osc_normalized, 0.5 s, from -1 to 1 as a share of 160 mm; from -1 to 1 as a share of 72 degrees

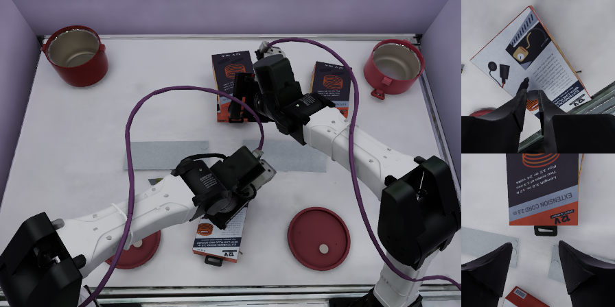R 451 -27 125, 66 34 -67, 13 -93 -34, 63. L 208 30 82, 20 -22 -96, -76 -65 -1, 18. Camera -2 28 854, 42 -3 -91, -3 -100 2

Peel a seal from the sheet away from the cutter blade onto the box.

[-0.002, 0.000, 0.003, 0.000, 0.000, 0.000, -0.53, -0.010, -0.006, -0.056, 0.000, 0.000, 0.000, 0.63]
